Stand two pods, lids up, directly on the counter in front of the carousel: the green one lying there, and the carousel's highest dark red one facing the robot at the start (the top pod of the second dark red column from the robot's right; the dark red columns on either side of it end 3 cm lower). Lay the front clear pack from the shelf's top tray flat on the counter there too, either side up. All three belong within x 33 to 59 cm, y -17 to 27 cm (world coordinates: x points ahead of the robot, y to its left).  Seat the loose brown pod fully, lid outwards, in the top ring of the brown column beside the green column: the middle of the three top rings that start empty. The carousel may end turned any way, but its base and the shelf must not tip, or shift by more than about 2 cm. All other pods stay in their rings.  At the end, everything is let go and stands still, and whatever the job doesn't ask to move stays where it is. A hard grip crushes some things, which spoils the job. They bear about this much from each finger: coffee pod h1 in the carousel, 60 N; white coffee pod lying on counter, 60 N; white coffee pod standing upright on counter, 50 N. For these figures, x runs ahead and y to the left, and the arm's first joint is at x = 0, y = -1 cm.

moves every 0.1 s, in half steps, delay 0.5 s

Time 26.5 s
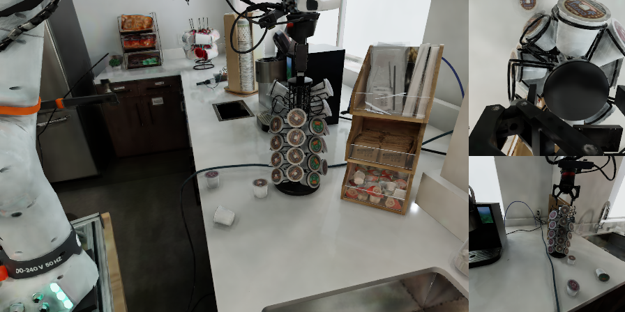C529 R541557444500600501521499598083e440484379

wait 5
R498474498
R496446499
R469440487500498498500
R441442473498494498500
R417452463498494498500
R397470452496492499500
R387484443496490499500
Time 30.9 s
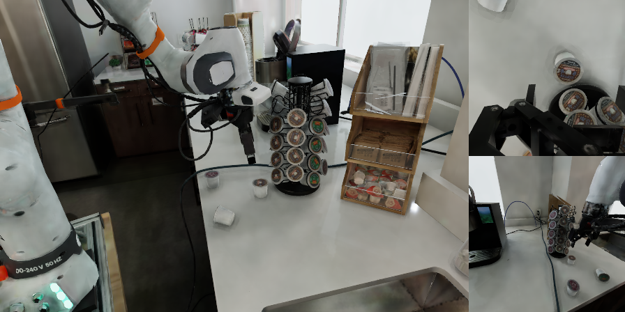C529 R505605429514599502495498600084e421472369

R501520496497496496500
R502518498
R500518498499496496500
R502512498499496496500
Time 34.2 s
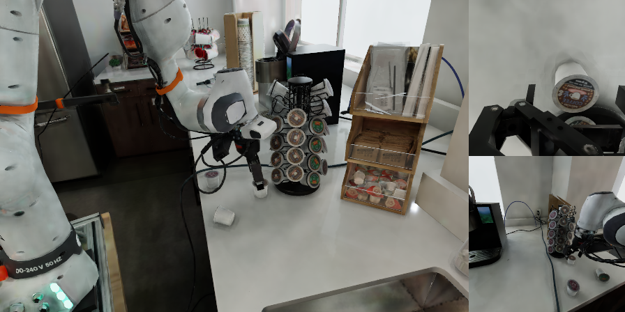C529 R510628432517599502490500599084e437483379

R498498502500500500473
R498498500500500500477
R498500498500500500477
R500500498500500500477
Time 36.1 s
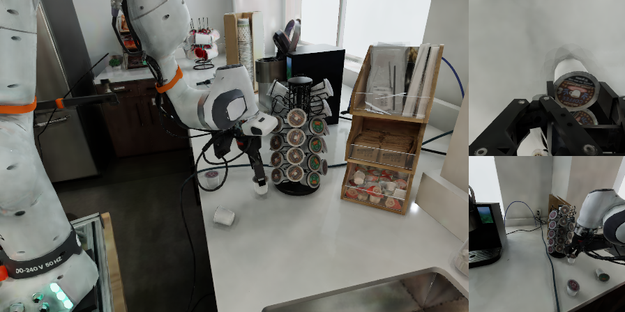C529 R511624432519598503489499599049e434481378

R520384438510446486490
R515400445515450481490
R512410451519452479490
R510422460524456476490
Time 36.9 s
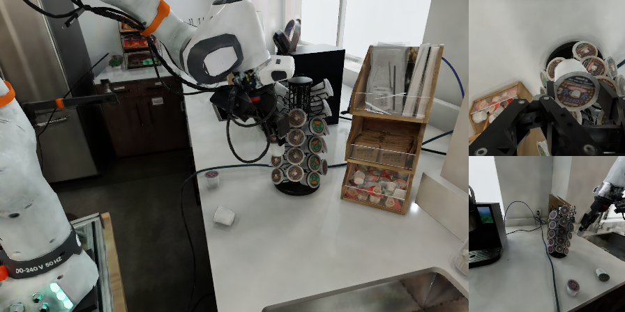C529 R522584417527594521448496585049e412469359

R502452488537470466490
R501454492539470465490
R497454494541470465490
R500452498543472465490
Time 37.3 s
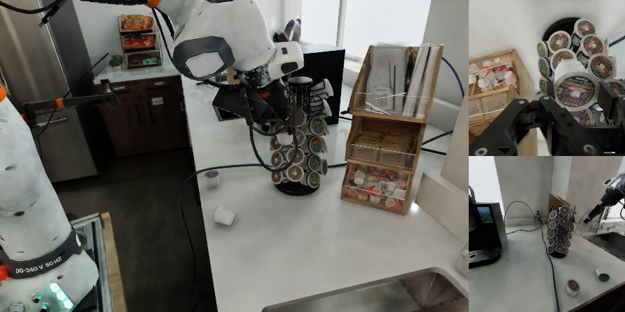C529 R526574412533584543431491572049e407468352

R506448497543474465490
R508446499545474462490
R512446498545476462490
R515448495543478463490
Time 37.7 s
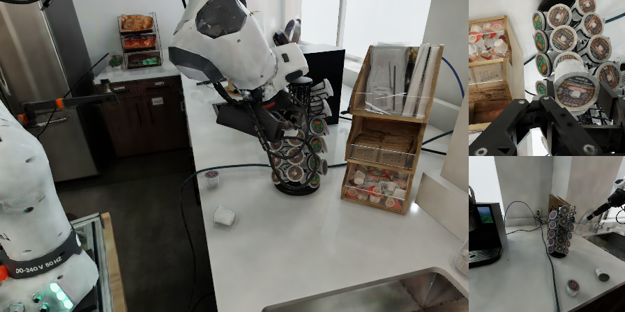C529 R527570410538569562421490560049e407468346

R517456493541478463490
R521462493539478463490
R525466492539480463490
R527478494524488472490
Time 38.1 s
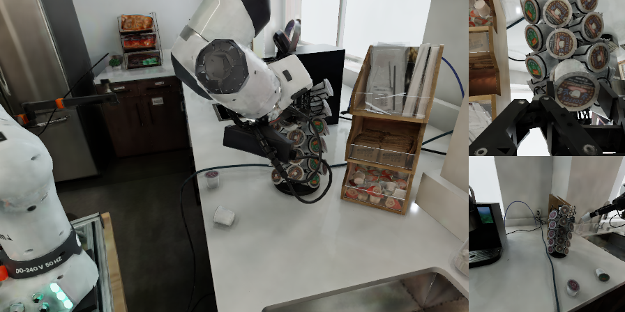C529 R527565409537547580412489547049e408469343

R526492496511494480490
R522494500502498488490
R518488501502498489490
R516484499503500491490
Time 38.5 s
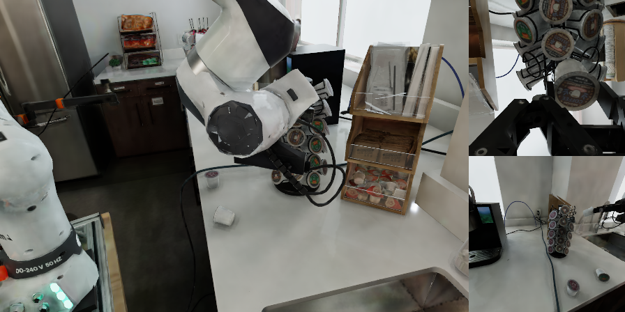C529 R527558408532520593406493534049e413469345

R514484498503502491490
R510490496501502494490
R505494495
hold
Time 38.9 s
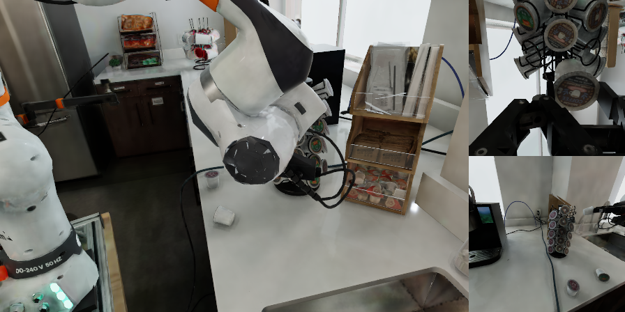C529 R528559408530515594405496531049e418470350

hold
hold
R499502504
hold
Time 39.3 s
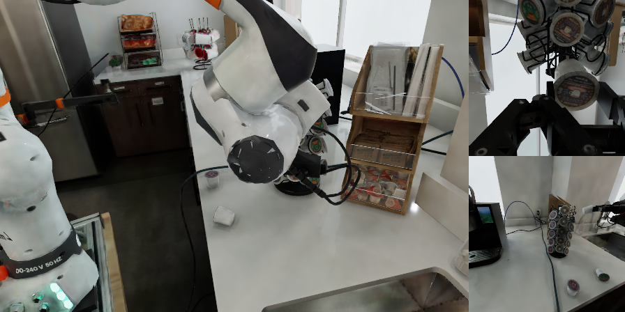C529 R530557407531513594405499531049e419470351

hold
hold
hold
hold
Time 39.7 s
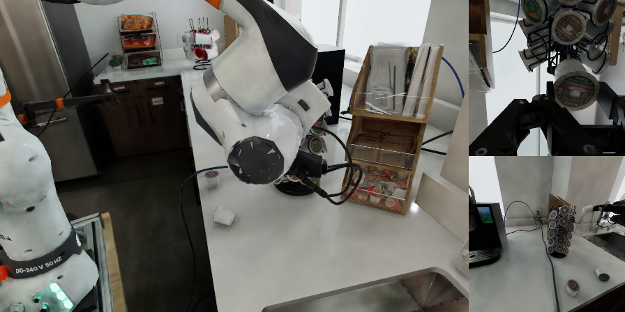C529 R530557407531513594405500531049e419470351

R504496512
R508492523
R511490533
R514490536498498500490
R513496530
R514500526
R514504524
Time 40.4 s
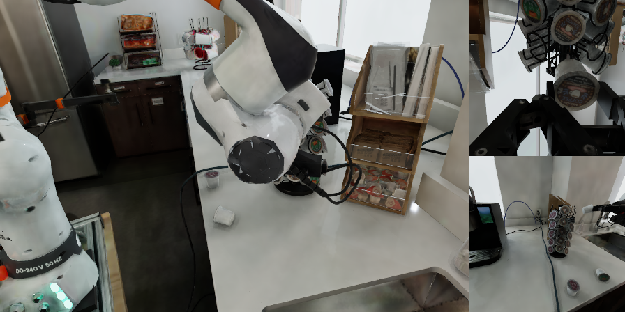C529 R530557408531512594405500531049e419470351

R512506524
R509506521
R509508521
R511508520
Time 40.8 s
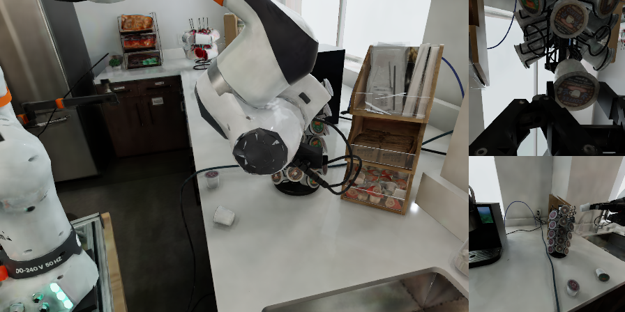C529 R531555412530511595405501530049e420470352

R511508520
R509508517
R508508513
R506506509
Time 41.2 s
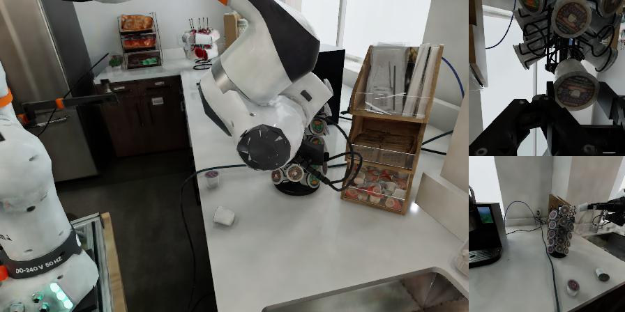C529 R532555415530511595405501530049e421471354

R505504507
R505502505
R505502505
R503502506
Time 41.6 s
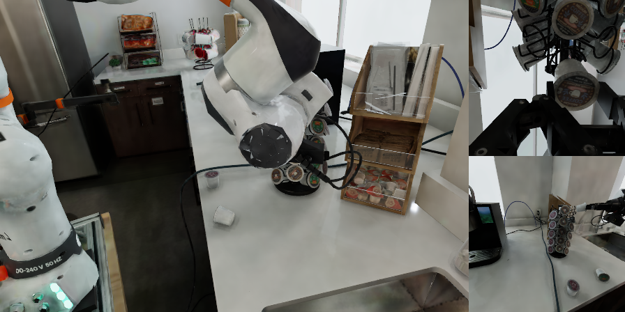C529 R533555417530511595405501530049e421471355

R503500504
hold
hold
R499498496
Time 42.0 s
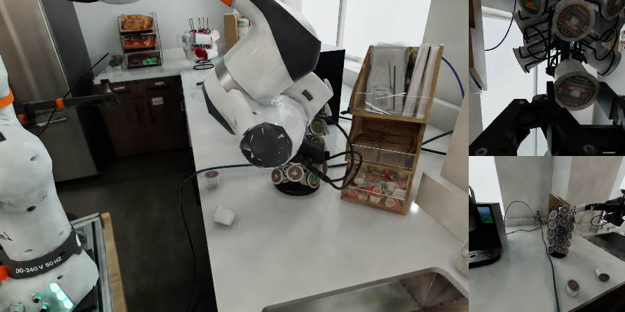C529 R533556417530512595405501530049e422471356

hold
hold
hold
hold
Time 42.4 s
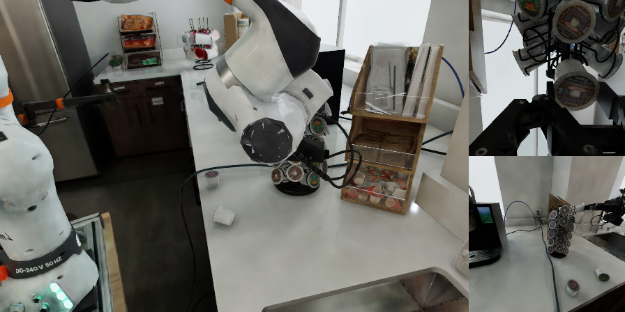C529 R534556418530514594405500530049e422471356

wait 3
R499500504
R502502510
R502502510
R504504514
R507508517
R507508515
R509510517
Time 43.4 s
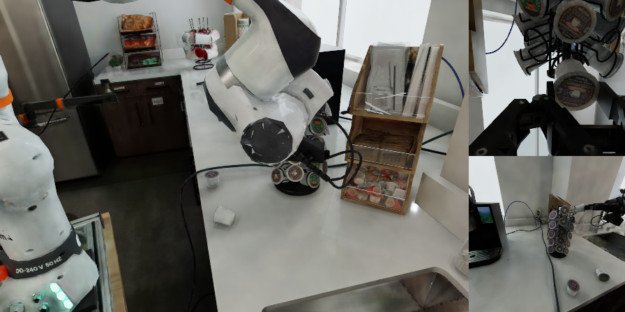C529 R534556418530514594405500530049e422471356

R511512518
R511510518
R511512520
R514512522
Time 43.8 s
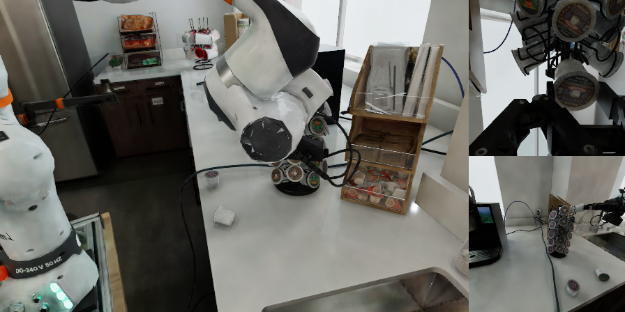C529 R534556419530513595405499530049e422471356

R513510520
R515512520
R516512522
R515512520
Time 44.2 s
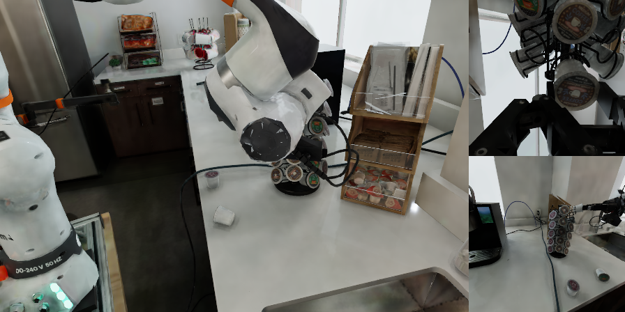C529 R534556421530513594405499531049e422471357

R513512520
R514512522
R513512518
R513512520
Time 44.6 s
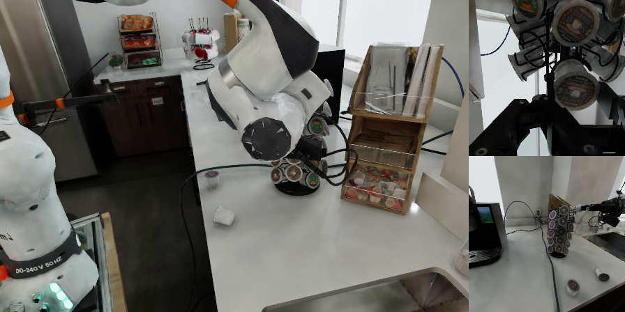C529 R534557423530513594405498531049e423472359

R514514522
R513512520
R513510516
R510508511
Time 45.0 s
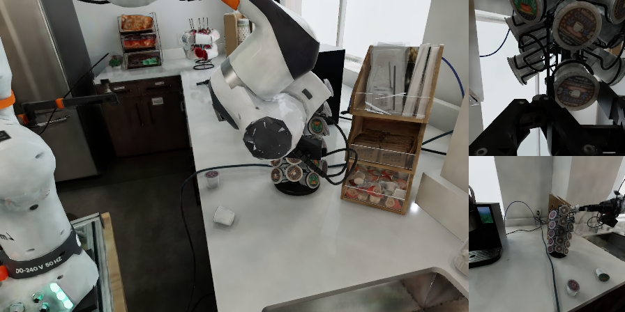C529 R535558425530513594405498531049e424472360

R509508509
R509506507
R507506505
R505506503
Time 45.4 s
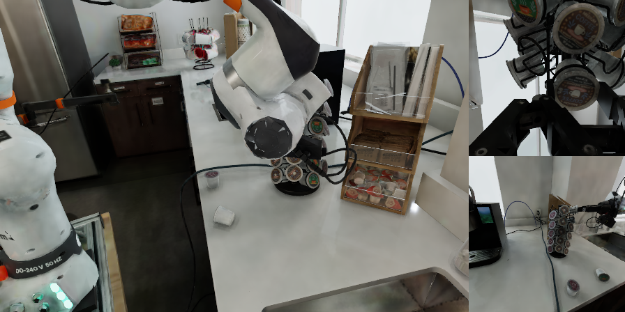C529 R536559427530513594405498531049e425472362

R502506502
R500506500
R500506500
R500500500
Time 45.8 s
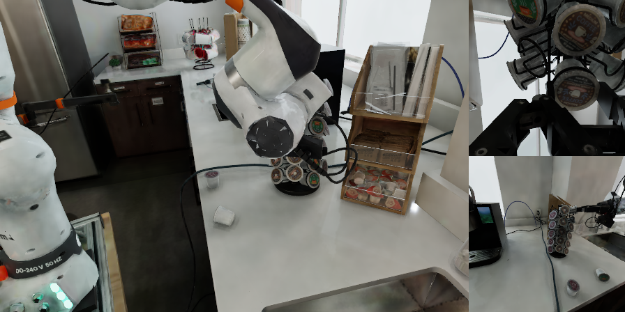C529 R537559427530513594405499531049e425473363

hold
hold
hold
R500500500500500500527
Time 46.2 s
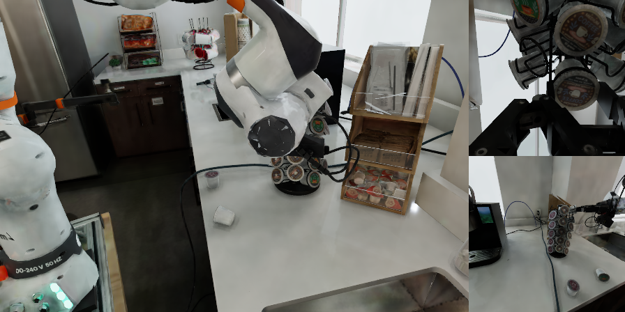C529 R537559428530513594405500531049e426473363

R500500500500500500527
R500500500500500500527
R500498498500500500519
R501494496502502500510
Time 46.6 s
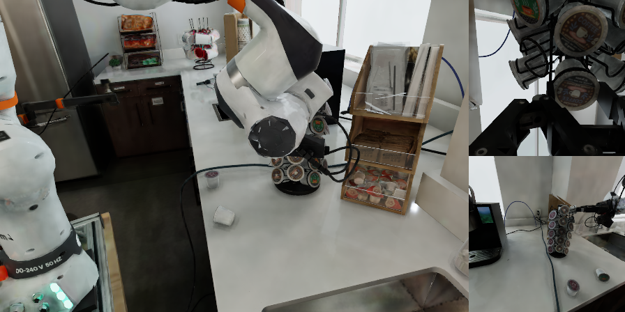C529 R537559428530513594405500531049e426473363

R501492494
R499494494
R497494494
R497494496
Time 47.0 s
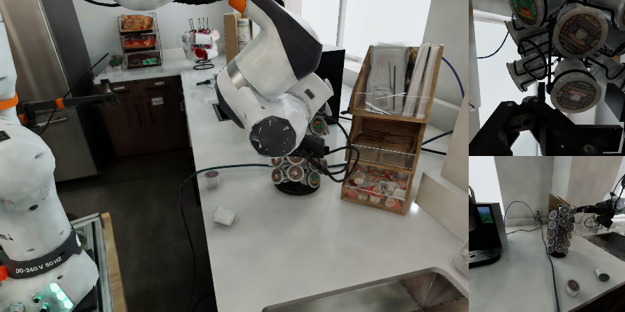C529 R537560429530514594405500530074e426473364

R495494497
R496494499
R496496499
R496496499
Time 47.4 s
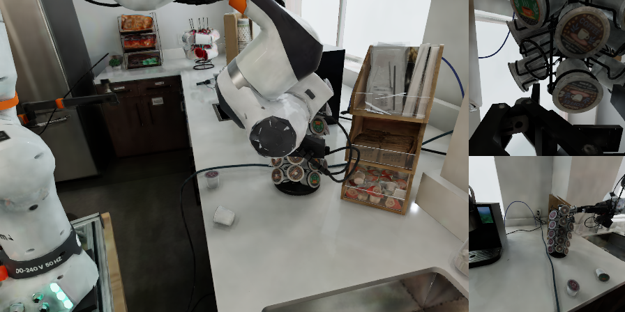C529 R538560428530513594405500531075e426473364

R496498499
R496500499
R487492472
R481484448
R509476444488498504500
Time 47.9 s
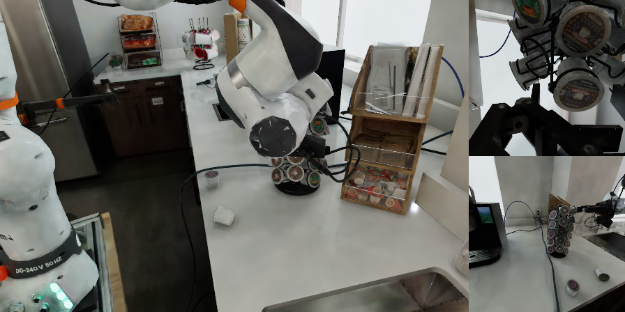C529 R538559428531513594405500531075e426473364

R538468449479496507500
R559468464471498511500
R583472487468498513500
R593482501464498514500
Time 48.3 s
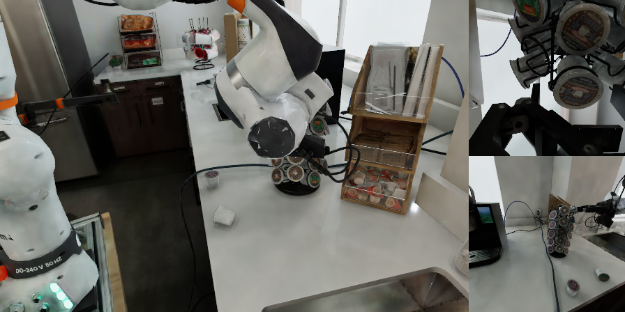C529 R537559426532512594405500532075e425473362

R603492510460498517500
R585508513466498514500
R590514518466498514500
R594520517462500516500
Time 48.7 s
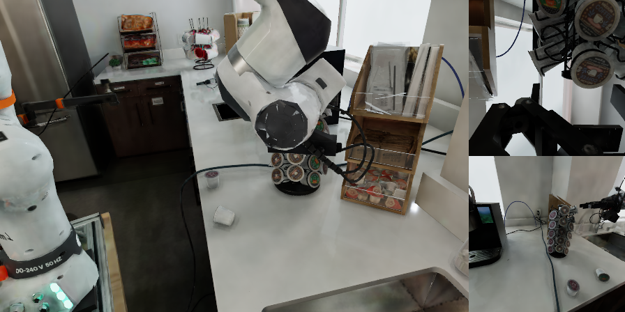C529 R543553418532521593405501532075e424472359

R606516515458500517500
R591516512466500514500
R595516511466500514500
R599518508462500516500
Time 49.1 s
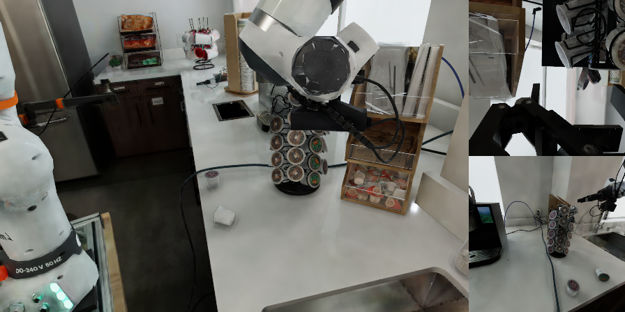C529 R553548417531532590405501532075e426473362

R603516508460500517500
R587518512466500516500
R579522514470498515500
R569528513472498515500
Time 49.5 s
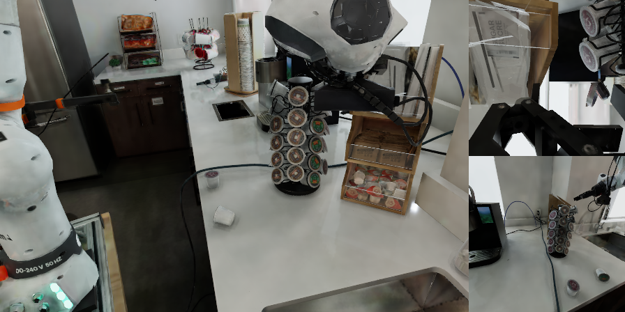C529 R564546419529544585405501532075e432477368

R564528510474498514500
R557528511476498514500
R548528510478498514500
R540530512480498513500
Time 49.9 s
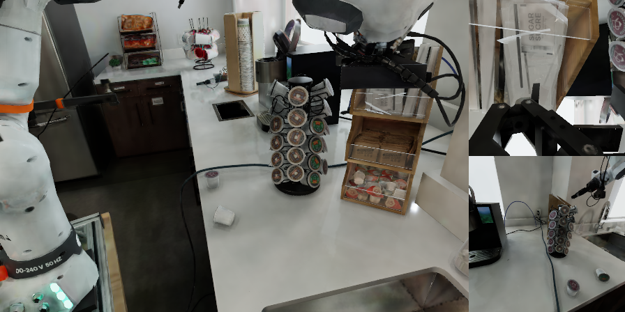C529 R576543418528556578406502533075e440482374

R534530511482498513500
R530530511484498513500
R528530512484500513500
R526530510484500511500
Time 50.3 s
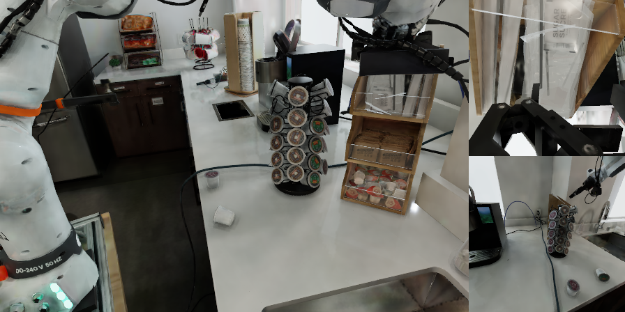C529 R584542419527563572406502533075e447488377

R520532511485500510500
R514534512487498510500
R510534511489498510500
R506534509489498510500
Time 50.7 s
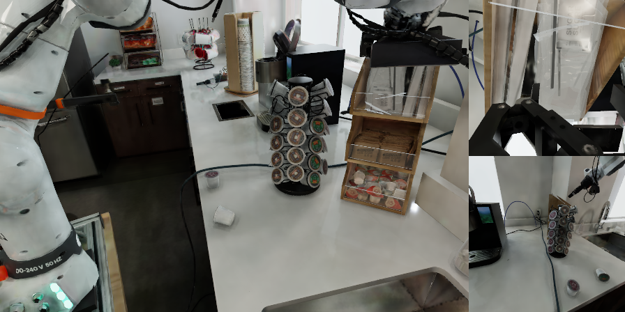C529 R587541419526566570405502533075e451492378

R504534510491498509500
R504534510491498509500
R504528510493500507500
R505518507495500505500
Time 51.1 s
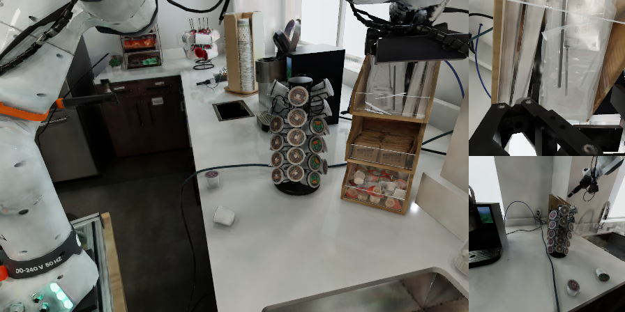C529 R590541419526569568406503533075e453494378

R503506506
R500496502
R500492500
R498494498
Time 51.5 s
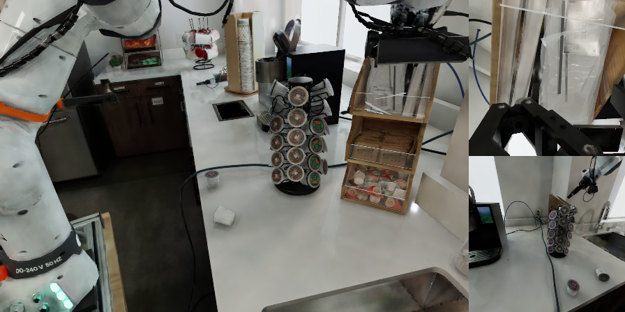C529 R590545419523571566405500532075e454496379

R498496498
hold
R496500501
R496500503
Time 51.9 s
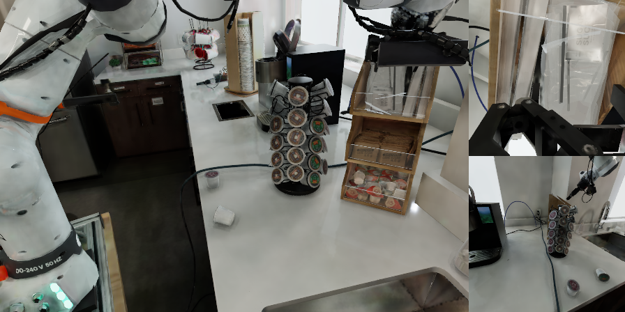C529 R591546420522573565405500532075e456498379

R496500501
hold
hold
hold
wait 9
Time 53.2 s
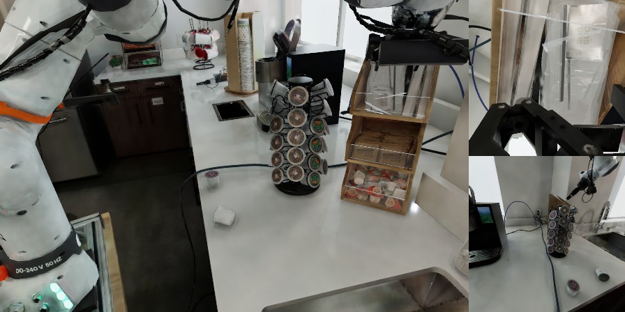C529 R591546420522573565405500532075e456498379

hold
hold
R500514512497502496500
R498526523497504494500
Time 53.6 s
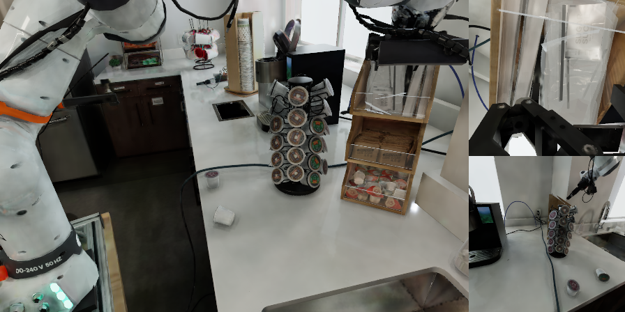C529 R591545420522572566405499533075e456497379

R500526522497504494500
R502526524497504494500
R505522519499504494500
R506520513499504496500
R508516509499504496500
R509512509
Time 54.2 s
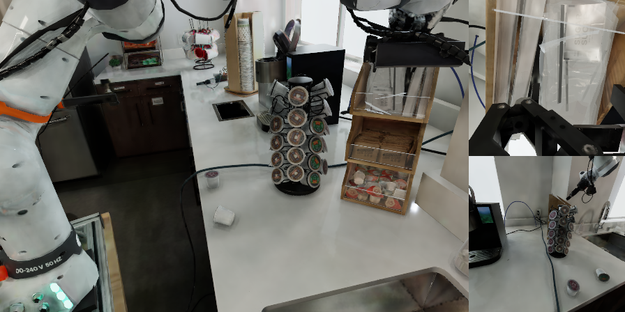C529 R590547422523572565406500533075e455497380

R511510508
R514512510
R516514510
R515512508
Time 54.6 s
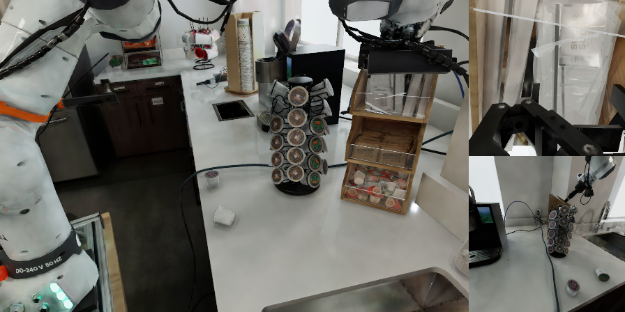C529 R590552425524573564406501534075e454497382

R517510505
R516508501
R518506499
R518506499
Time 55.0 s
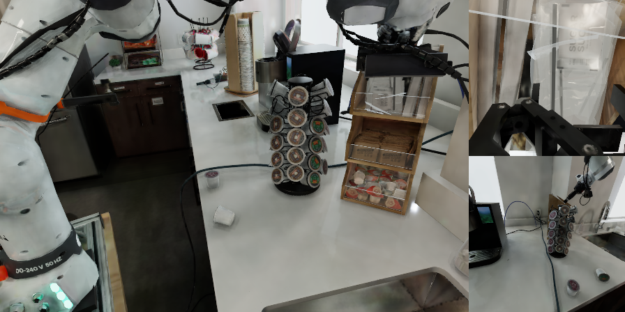C529 R589553427524573564406502534075e454497383

R518506499
R516506499
R512504502
R511502502
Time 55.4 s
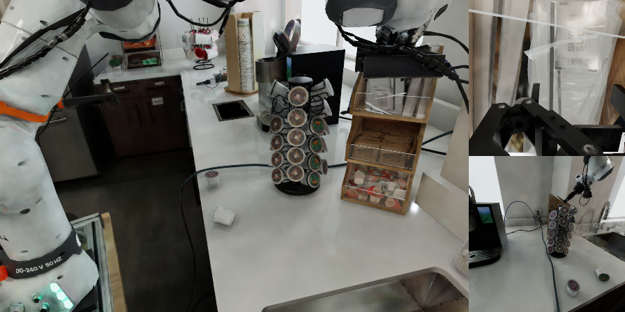C529 R589553428524573564406501534075e454497383

R509498505
R507496503
R504496501
R504496497
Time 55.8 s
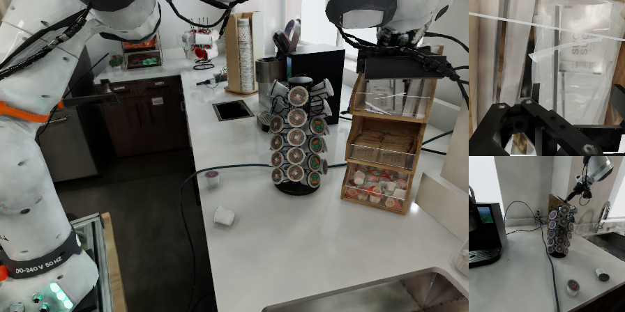C529 R590554427525573563406503535075e454498383

R501498496
hold
hold
hold
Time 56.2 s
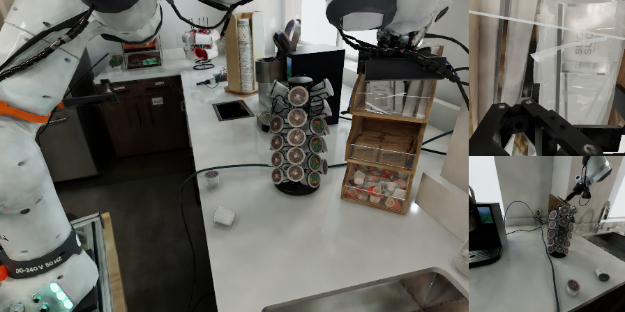C529 R591554428526572564406503535075e454498383

hold
hold
R498500500502500500473
R498500500502500500473
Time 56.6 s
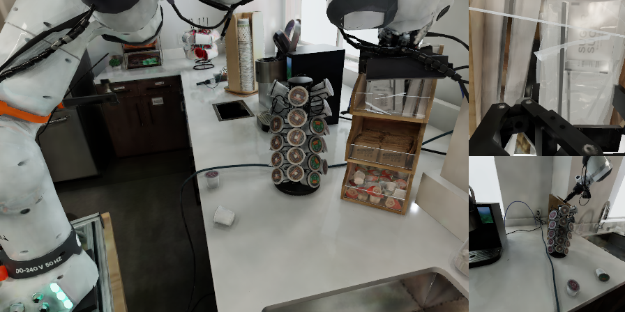C529 R592554428527572564406504535075e454499384

R498500500500500500475
R498502500500500500485
R498502500500500500489
R498502500500500500490
R498502500500500500491
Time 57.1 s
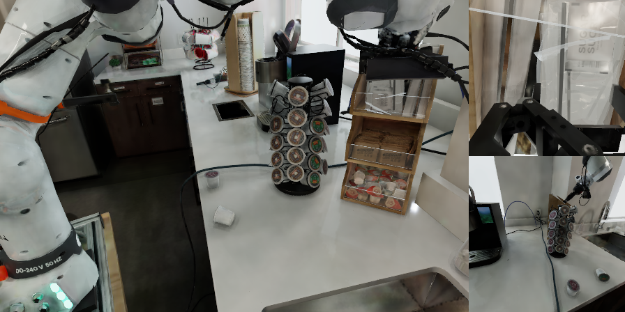C529 R592554428527572564407503535064e454499384

hold
hold
hold
hold
